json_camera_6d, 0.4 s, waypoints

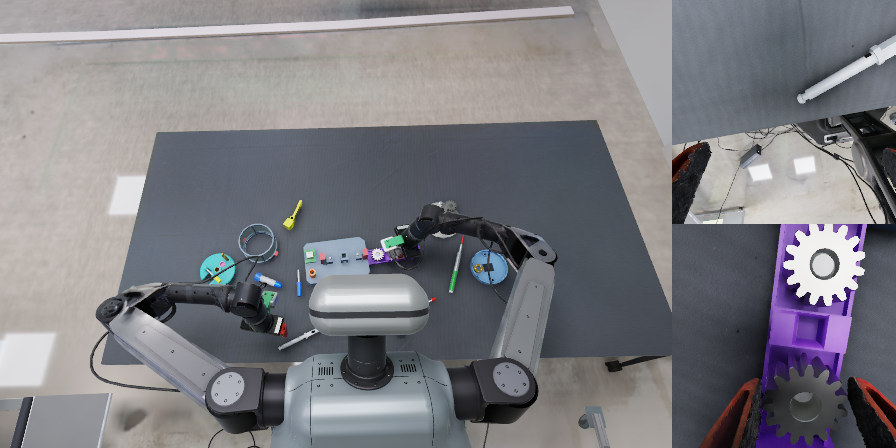R 204 88 1207, -26 44 86, -28 -89 37, 41. L -193 308 1028, 8 56 82, 98 11 -17, 92. Camera 1189, -2 -40 -92
{"right": {"position": [0.204, 0.088, 1.207], "rotation": [-0.925, 0.148, -0.349, -0.280, -0.887, 0.367], "gripper": 0.041}, "left": {"position": [-0.193, 0.308, 1.028], "rotation": [0.185, -0.821, 0.539, 0.979, 0.109, -0.170], "gripper": 0.092}}

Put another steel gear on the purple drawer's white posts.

{"right": {"position": [0.204, 0.091, 1.213], "rotation": [-0.926, 0.146, -0.349, -0.279, -0.887, 0.368], "gripper": 0.000}, "left": {"position": [-0.193, 0.308, 1.028], "rotation": [0.185, -0.821, 0.539, 0.979, 0.109, -0.170], "gripper": 0.092}}
